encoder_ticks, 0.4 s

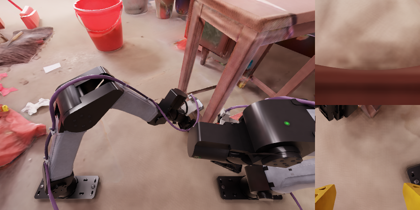R joints 84 62 55 -79 20 106, 73 -153 154, 34 4 -94, -36 -92 -17, 70. L joints -56 125 69 19 12 8, 278 -161 26, 27 -77 -59, -94 -34 2, 69. Camera -87 0 563, 63 0 -77, 0 -100 0
3002,2755,2678,1151,2273,3256,70,1411,3467,2832,2262,2184,2134,69

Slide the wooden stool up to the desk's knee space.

3002,2755,2678,1151,2273,3256,70,1389,3488,2880,2278,2179,2128,70
